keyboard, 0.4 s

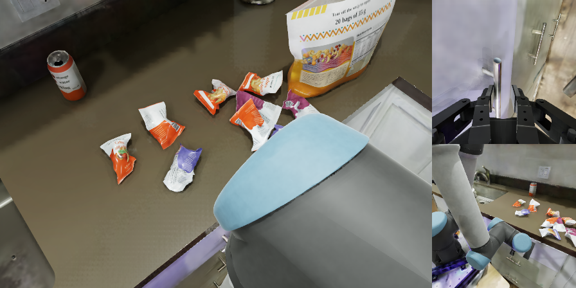R 75 864 276, -60 78 16, 53 54 -65, 25. Camera 746, 0 85 52, 100 1 0

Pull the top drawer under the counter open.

> d14 r1 s18 x1
